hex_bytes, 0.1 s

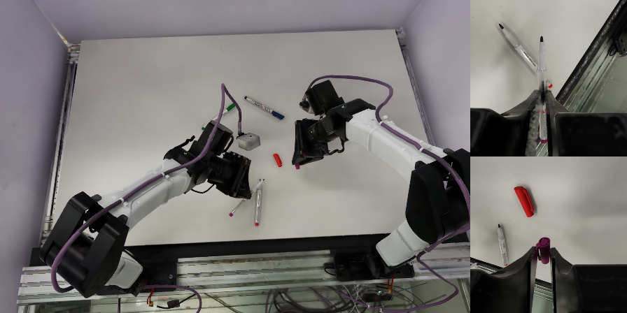R 179 819 305, -32 94 8, 95 32 7, 13. L 35 801 206, 72 70 -1, 59 -61 -54, 9. Camera 884, 1 93 36, 100 -1 0

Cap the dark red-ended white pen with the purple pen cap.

7D97DE7EF8A18A0982FFF8317F981B800800800FFF
